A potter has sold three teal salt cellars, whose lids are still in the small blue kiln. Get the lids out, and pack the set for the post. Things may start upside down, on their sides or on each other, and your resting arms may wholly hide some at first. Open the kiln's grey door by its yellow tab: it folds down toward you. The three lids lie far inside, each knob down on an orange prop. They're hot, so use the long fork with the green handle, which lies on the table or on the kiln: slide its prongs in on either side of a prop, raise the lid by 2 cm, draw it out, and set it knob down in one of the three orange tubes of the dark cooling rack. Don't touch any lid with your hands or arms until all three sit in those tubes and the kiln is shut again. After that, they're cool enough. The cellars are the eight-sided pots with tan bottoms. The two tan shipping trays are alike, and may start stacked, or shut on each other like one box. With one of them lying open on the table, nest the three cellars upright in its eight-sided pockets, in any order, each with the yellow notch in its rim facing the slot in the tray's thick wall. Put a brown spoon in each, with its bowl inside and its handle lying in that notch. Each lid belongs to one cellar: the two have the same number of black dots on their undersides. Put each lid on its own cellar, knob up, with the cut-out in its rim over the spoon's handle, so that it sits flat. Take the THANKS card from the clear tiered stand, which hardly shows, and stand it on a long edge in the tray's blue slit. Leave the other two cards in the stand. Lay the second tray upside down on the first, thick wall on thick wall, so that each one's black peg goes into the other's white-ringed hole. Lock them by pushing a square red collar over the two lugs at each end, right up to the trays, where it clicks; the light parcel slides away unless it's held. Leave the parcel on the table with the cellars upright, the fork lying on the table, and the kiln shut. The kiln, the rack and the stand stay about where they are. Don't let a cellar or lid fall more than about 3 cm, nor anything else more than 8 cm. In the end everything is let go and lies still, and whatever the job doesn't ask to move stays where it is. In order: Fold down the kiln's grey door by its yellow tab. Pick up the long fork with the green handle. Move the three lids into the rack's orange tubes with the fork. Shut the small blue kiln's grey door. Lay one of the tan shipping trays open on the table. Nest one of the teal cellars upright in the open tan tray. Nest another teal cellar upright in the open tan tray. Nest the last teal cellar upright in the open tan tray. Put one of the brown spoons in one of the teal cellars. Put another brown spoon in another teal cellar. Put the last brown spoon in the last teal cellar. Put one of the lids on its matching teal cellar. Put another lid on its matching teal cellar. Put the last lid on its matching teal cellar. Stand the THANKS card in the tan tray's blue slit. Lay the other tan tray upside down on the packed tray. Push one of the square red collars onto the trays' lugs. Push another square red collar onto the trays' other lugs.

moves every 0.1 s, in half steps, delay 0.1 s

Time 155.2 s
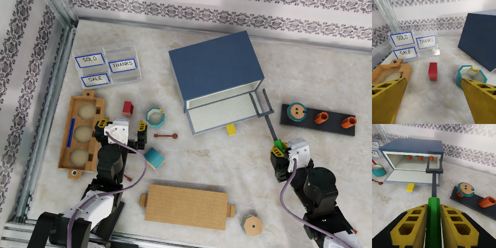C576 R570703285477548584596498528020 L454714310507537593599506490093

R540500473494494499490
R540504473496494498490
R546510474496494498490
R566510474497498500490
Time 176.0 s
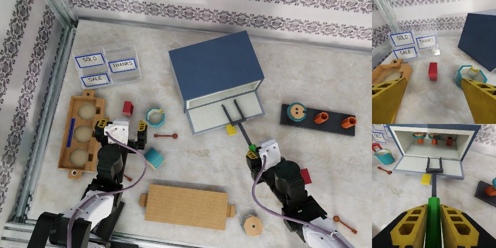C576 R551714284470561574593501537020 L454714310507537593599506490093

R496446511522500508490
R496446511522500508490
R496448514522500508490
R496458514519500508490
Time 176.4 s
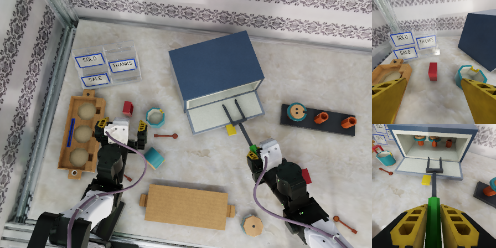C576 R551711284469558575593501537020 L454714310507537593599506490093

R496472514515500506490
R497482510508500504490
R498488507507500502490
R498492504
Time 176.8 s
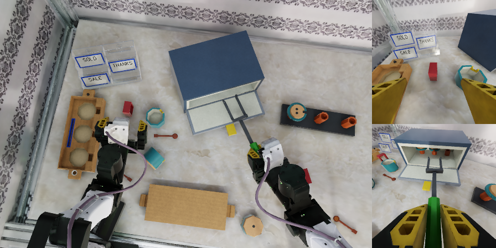C576 R550708285468553578593501537020 L454714310507537593599506490093

R500494503
hold
hold
hold
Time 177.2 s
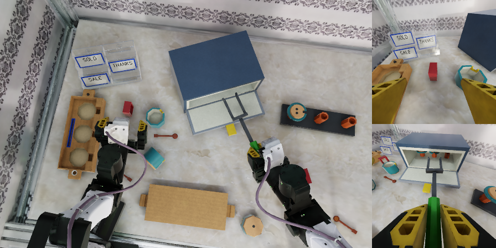C576 R550707286468552579593501537020 L454714310507537593599506490093

R496508508494500499490
R492512516492500496490
R488514527489500496490
R485516540489500496490
R484522541488500494490
R486530537488500494490
R491530525488500494490
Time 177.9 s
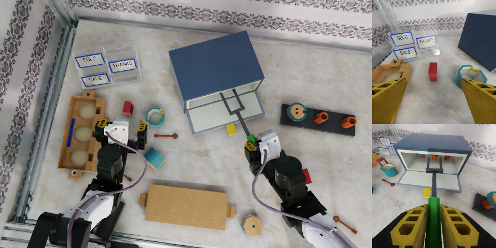C576 R548707291468553579593501537020 L454714310507537593599506490093

R493530521489500496490
R492530519489500496490
R492528522489500496490
R493526521490500497490
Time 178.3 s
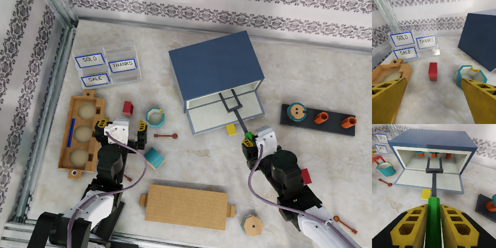C576 R547709293468555577593501537020 L454714310507537593599506490093

R494526518490500497490
R494528518490500497490
R492528522490500497490
R493526521492500496490
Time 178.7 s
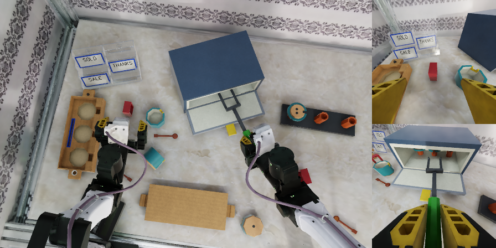C576 R546711295469556577593501537020 L454714310507537593599506490093

R494520515492500496490
R496518511493500498490
R496516511493500498490
R497516510493500498490
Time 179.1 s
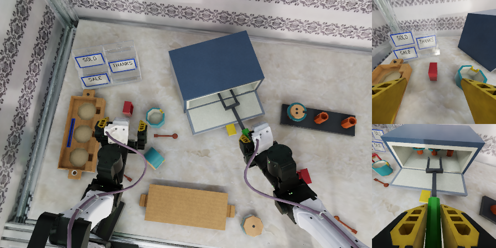C576 R546712296469556576593501537020 L454714310507537593599506490093

R497518510493500498490
R498516504493500498490
R500514500493500498490
R502510499
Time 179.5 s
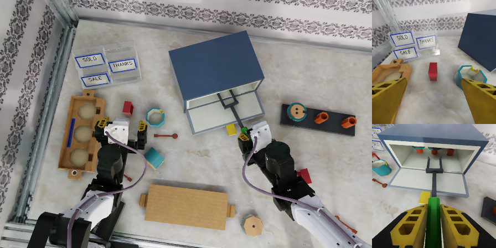C576 R546713297469558575593501537020 L454714310507537593599506490093

R500504500
hold
hold
hold
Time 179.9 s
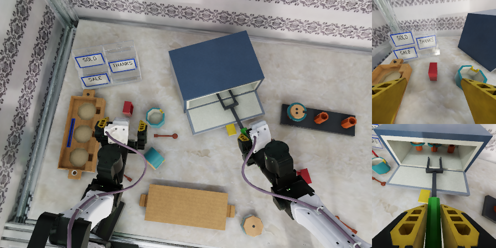C576 R546714297469559574593501537020 L454714310507537593599506490093

hold
R496506511
R492514519
R490522523
R490522526
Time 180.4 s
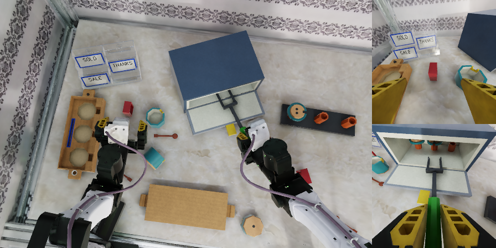C576 R545716299469560574593501537020 L454714310507537593599506490093

R490522526499500498490
R490524526
R489524524
R490524523493500498490
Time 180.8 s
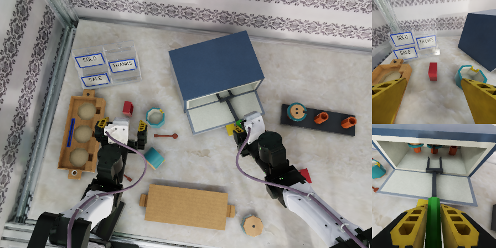C576 R542717305469558575593501537020 L454714310507537593599506490093

R492524522493500498490
R492522522493500498490
R491522520493500498490
R491520520493500498490
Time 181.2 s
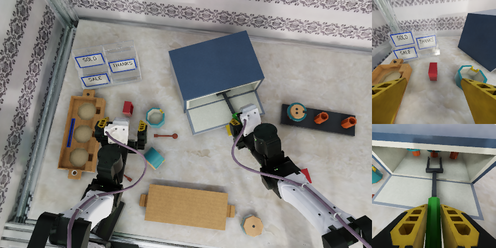C576 R540717311469557576593501537020 L454714310507537593599506490093

R489520521493500498490
R490520523495500497490
R489518521495500497490
R492516519495500497490
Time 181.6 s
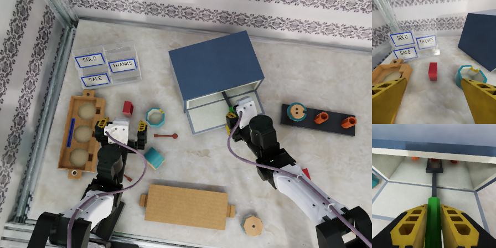C576 R538717317469557576593501537020 L454714310507537593599506490093

R495516509493500498490
R497516505495500497490
R497514505
R497514505
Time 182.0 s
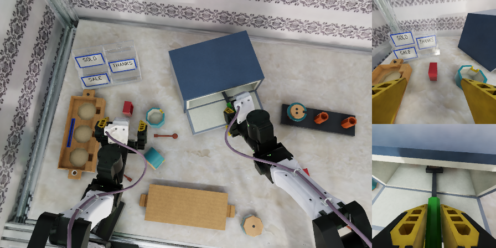C576 R537717319469557576593501537020 L454714310507537593599506490093

R496512508
R496510508497500500490
R495510509
R498510504
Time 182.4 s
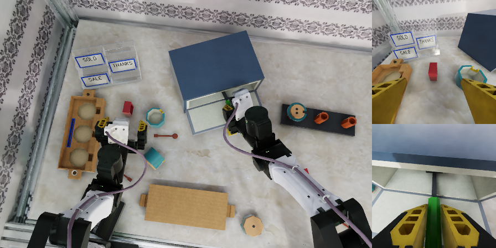C576 R536717321469558576593501537020 L454714310507537593599506490093

R498510501
R500510497
R500508497
R500510497
R500510497
R500510497
R500508497
R500508497
R500508497
R500508497
R500508497
R499508496
R502502496
R502498496500500500490
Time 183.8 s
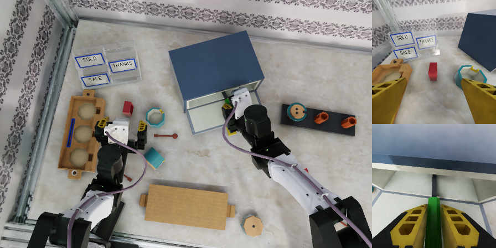C576 R536717322469557576593501537020 L454714310507537593599506490093

R502492496
R502486496503500500490
R502482496
R502476496
R502472496504500502490
R502466496507500502490
R500462497507500502490
R502456499507500502490
R502450499508500504490
R500446497510500503490
R502440499511500504490
R502436499511500504490
R502430499512500506490
R502424499514500504490
R502426499514500504490
R501428502515500506490
R500428503515500506490
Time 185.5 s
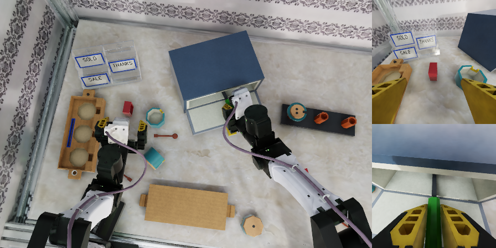C576 R536717321469558575593501538020 L454714310507537593599506490093

R500430503515500506490
R500428503517500505490
R500430503515500506490
R501434504515500506490
R500452503511500504490
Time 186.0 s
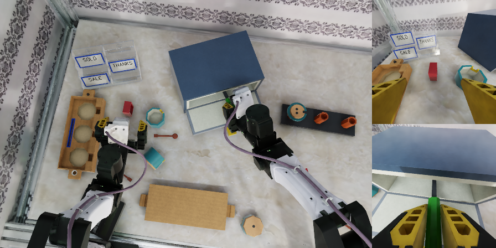C576 R536711322468555577593501538020 L454714310507537593599506490093

R501476502507502502490
R501496502
hold
hold
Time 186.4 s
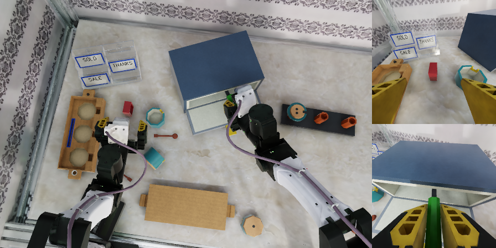C576 R536708321467554578593501538020 L454714310507537593599506490093

R500496503
R498496504
R498496504
hold
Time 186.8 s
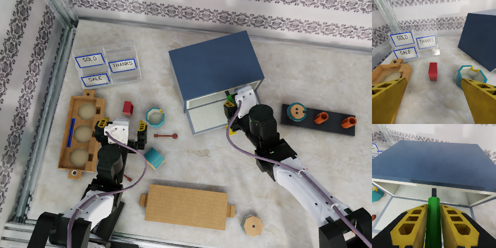C576 R536708322467553578593501538020 L454714310507537593599506490093

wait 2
R500494500
R500488500503500500490
R500480497
R502474496506500501490
R503472490
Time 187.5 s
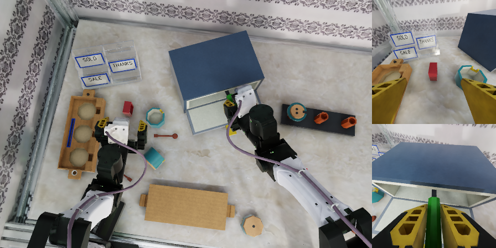C576 R536707322467552579593501538020 L454714310507537593599506490093

R504474486
R506478485
R506478485
R506476482
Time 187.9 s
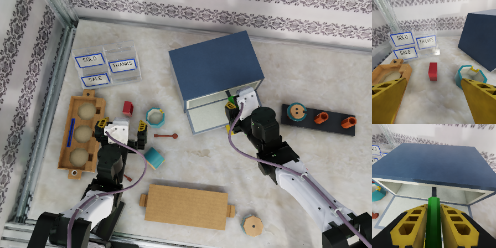C576 R537706319467552579593501538020 L454714310507537593599506490093

R506476482503500500490
R506476482
R506476485
R506476482
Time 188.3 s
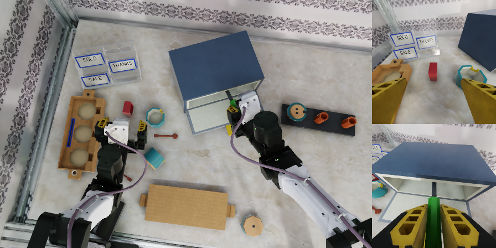C576 R538706316467553578593501538020 L454714310507537593599506490093

R506476482
R509480475
R512482470
R513488464
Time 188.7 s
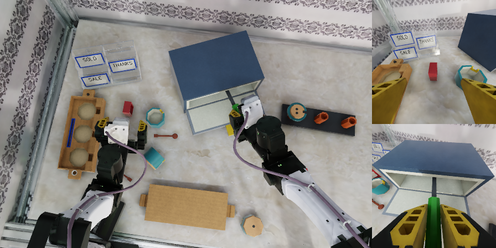C576 R540706312467553578593501538020 L454714310507537593599506490093

R514492463
R515494460
R516496456503500500490
R518494452
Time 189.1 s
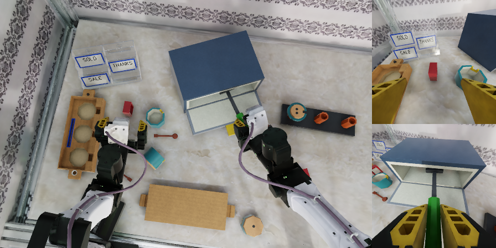C576 R543707305467553578593501538020 L454714310507537593599506490093

R520494448
R521494445500500500490
R520498448
R513498464
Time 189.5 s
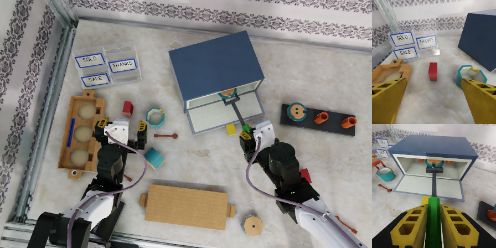C576 R546706296467553579593501538020 L454714310507537593599506490093

R512502467
R510504471
R511504469
R510502474
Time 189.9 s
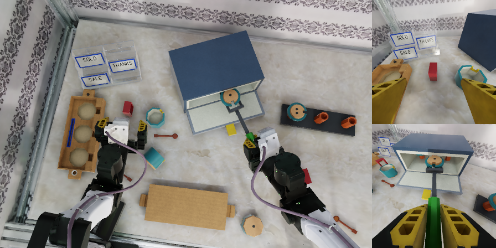C576 R548707290467553578593501538020 L454714310507537593599506490093

R505500483
R504500486
R504500486
R506502482
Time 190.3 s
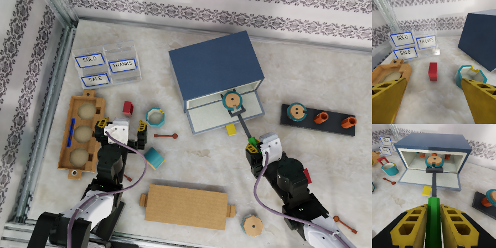C576 R549707288467553578593501538020 L454714310507537593599506490093

R506502482
R506502485
R503502490
R501502494
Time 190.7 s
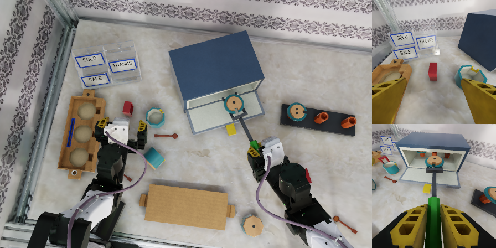C576 R550707286467552579593501538020 L454714310507537593599506490093

R500502497
R500502497
R500502497
R500502497
R500504497
R500504497
R500504497
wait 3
R508498484496500498490
R514496469495498497490
R534492466
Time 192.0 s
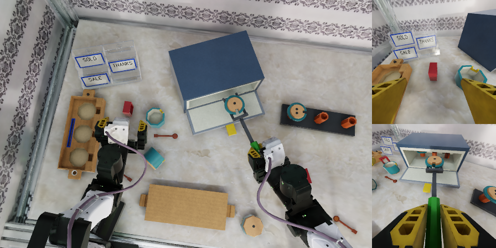C576 R551705284467552579593501538020 L454714310507537593599506490093

R549496469495500497490
R571502477495502494490
R578506476495502494490
R565508479493498495490
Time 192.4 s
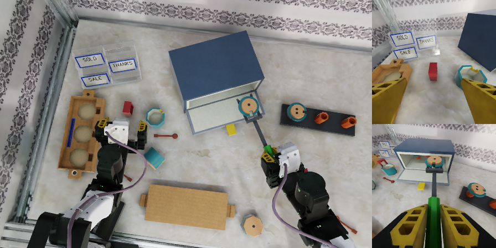C576 R562701281472550582595500532020 L454714310507537593599506490093

R563506483496496495490
R563504486496496495490
R572502484498498497490
R543504487498494497490
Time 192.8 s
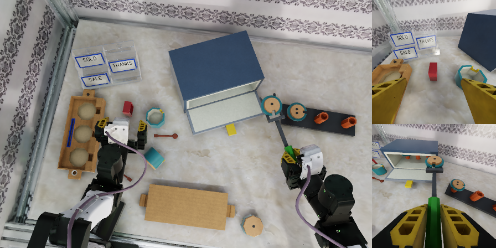C576 R576699280478549584596498526020 L454714310507537593599506490093

R541508488498494497490
R547514488499494498490
R567514488500498497490
R549512492
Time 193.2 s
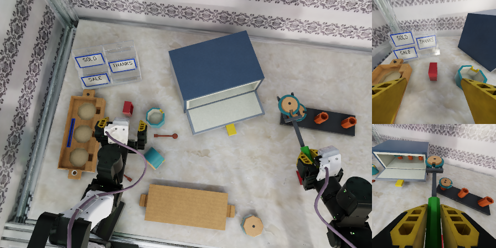C576 R588700279483548586598497521020 L454714310507537593599506490093

R542510495503494498490
R546512497505494496490
R564518498505498496490
R548518500
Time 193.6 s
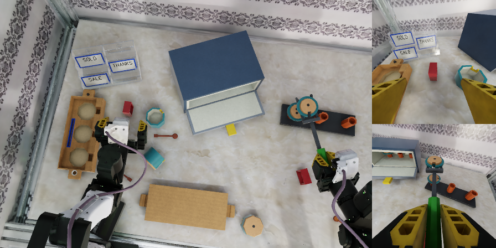C576 R599700278488547587598494516020 L454714310507537593599506490093

R544524501502498499490
R543524499503498500490
R552528497501500502490
R533522500
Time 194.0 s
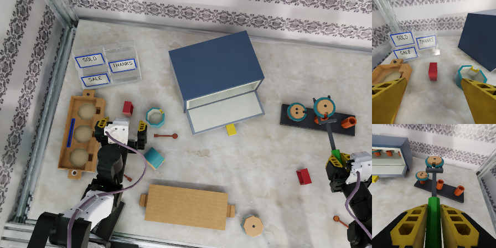C576 R609703277494547588599494510020 L454714310507537593599506490093

R517524502498494501490
R510526503497492502490
R514532502494494505490
R513530500494496505490
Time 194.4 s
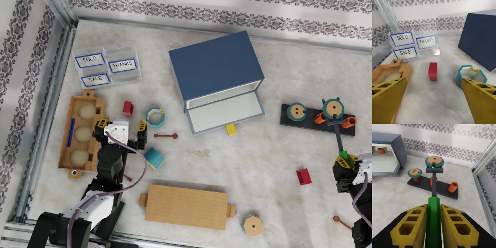C576 R613706276495548588599494509020 L454714310507537593599506490093

R502526503494494505490
R497522505497492505490
R497524505495492507490
R497524505495494507490
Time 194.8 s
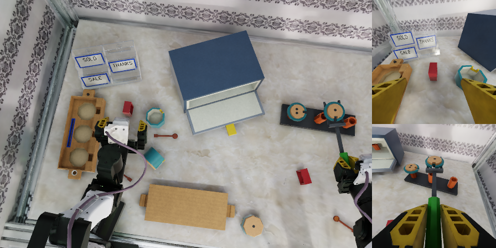C576 R614709276495550586600496508020 L454714310507537593599506490093

R497524505495494507490
R495524507495494507490
R495522507495494507490
R495516507497494505490
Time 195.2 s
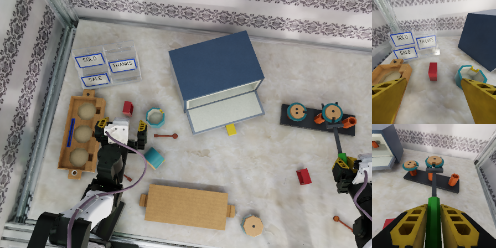C576 R615712276495552585600498508020 L454714310507537593599506490093

R495510507498494504490
R495508507498494504490
R495508507498494504490
R495508507498494504490
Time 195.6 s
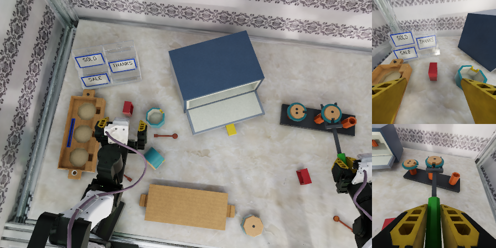C576 R614712276494553585600498508020 L454714310507537593599506490093

R495504507500494503490
R498496507
R501490507
R502490506
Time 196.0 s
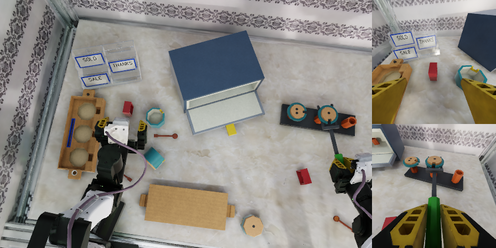C576 R614714276491554584599500510020 L454714310507537593599506490093

R502496503
hold
hold
hold
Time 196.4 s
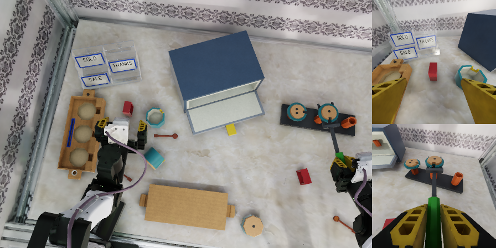C576 R614713277491553584599500511020 L454714310507537593599506490093

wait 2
R502504499
R500506497498500501490
R500510497
R498514497497500502490
R498516497495500504490
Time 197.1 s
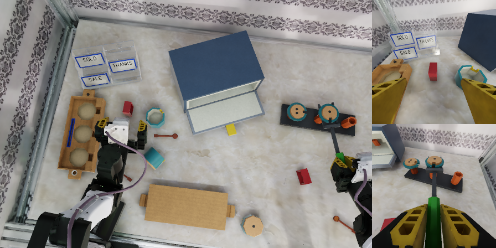C576 R614714277491554584599500511020 L454714310507537593599506490093

R498516497495500504490
R499516498495500504490
R497516500495500504490
R497518500495500504490
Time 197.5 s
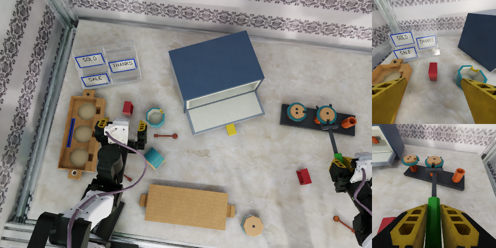C576 R614717276490556582599502511020 L454714310507537593599506490093

R498516501495500504490
R500514500494500502490
R500508500
R500504500
